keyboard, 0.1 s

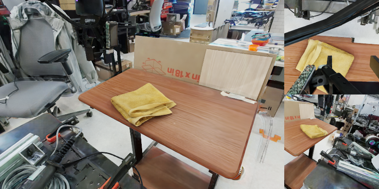R -131 155 439, -3 99 -12, -84 4 54, 68. Camera 349, -3 53 84, 100 6 0

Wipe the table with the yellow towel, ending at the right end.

> d11 f9 w3 i1 e1 x5
